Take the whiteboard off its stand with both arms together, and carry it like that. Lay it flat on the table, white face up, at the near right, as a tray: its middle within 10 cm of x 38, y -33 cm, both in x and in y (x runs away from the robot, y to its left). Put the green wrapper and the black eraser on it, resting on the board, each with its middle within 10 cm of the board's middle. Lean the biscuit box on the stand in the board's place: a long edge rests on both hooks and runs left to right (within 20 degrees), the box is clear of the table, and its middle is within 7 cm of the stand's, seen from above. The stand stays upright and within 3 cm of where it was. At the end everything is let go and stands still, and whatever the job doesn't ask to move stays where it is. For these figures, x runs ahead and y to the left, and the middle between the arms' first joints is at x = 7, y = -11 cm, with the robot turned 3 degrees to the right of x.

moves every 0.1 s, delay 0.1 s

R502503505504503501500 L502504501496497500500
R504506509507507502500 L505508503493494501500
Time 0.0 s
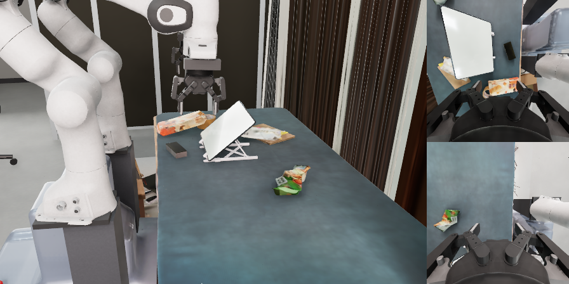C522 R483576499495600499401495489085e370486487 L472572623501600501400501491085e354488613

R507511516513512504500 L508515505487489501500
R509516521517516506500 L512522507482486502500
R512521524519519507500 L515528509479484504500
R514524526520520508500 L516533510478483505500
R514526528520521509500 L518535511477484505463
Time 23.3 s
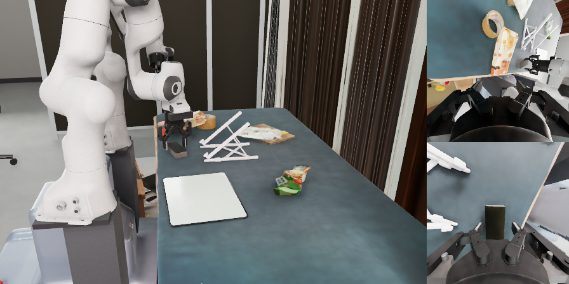C522 R456641595499600499412499453070e428491527 L433600684514582444520443421085e386480628

R502508512
R502507512
R502507511
R502508509501501500460
R501509507501501500460
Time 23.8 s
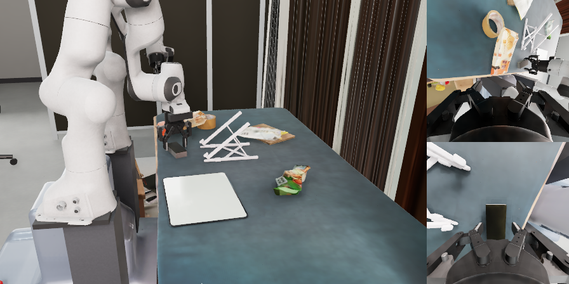C522 R457641597500600500411500454068e428492528 L433600684514582444520443421085e386480628

R501507504500500500460
R501504501500500500460
R500500499500500500460
R500499498500500500460
R500490498500500500460
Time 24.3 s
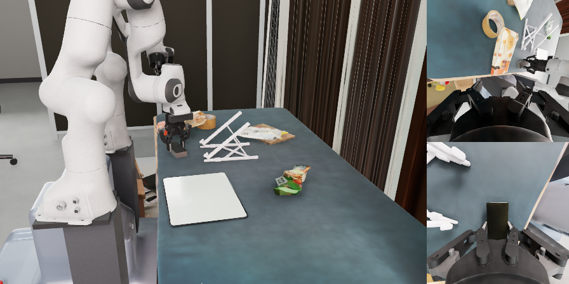C522 R457643598500600500411500454044e429493529 L433600684514582444520443421085e386480628

R500481498
R499467498
R499455497
R497451495
R496453493
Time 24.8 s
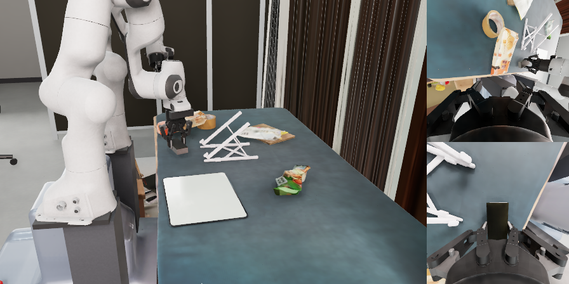C522 R458638600501600500411501455044e427491527 L433600684514582444520443421085e386480628

R495465492
R494478490
R493488489499499503490
R493493488499499503490
R493494489499499503490
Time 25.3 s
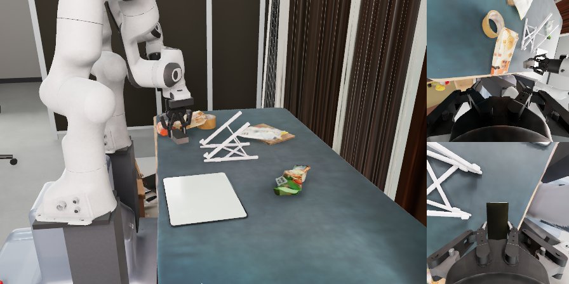C522 R459629600502600500411502455044e423487522 L433600684514582444520443421085e386480628

R493494489499499503490
R494493490
R496493492
R497494495
R498496498
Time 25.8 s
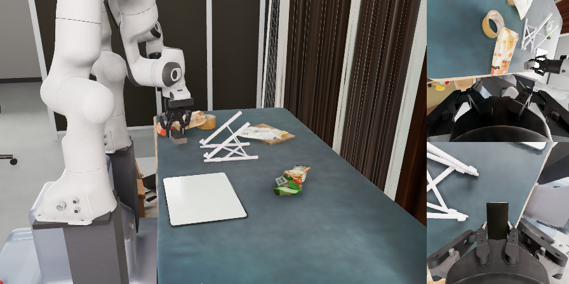C522 R457628598500600500411499454044e422487520 L433600684514582444520443421085e386480628

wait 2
R501502502
R501503502
R501503502
R501503502
R501503502
R501503502
R501503502
R501502502
R501502502
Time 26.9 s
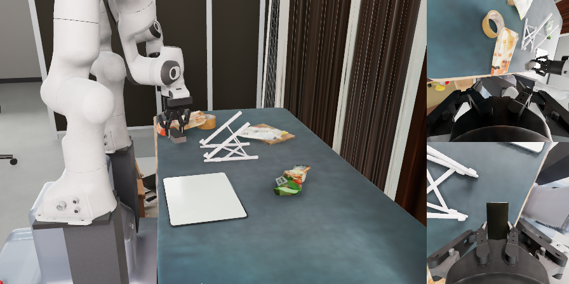C522 R457627597500600500411500454044e421486519 L433600684514582444520443421085e386480628

R501501502
R502501502
R502500503
R502500503
R501500502
hold
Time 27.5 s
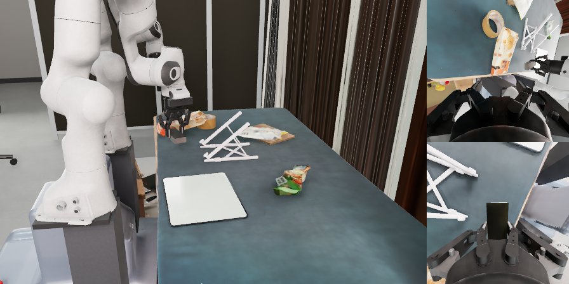C522 R457627598500600500411499454044e422486520 L433600684514582444520443421085e386480628

hold
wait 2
R503501488501496500490 L502501500499500499500
R507501476500491500490 L503503499
R510502462500487499490 L505504499498501498500
R511501452500485498490 L507505498497501498500
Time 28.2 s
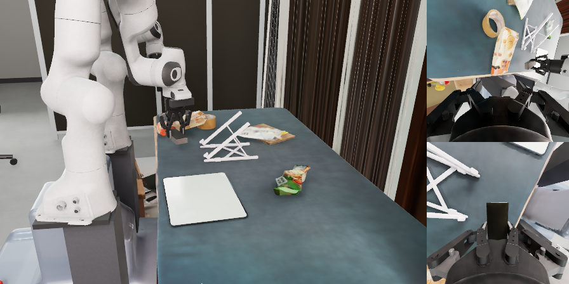C522 R458628596499600499413499450044e422486519 L433601684513582444520442421085e387480628

R510498446501484498490 L510506498496501497500
R508495444501484497490 L512505498496501496500
R507492443501484497490 L514504499496501494500
R507490444501484497490 L516503500496501494500
R507490444501484497490 L517503500496501494500
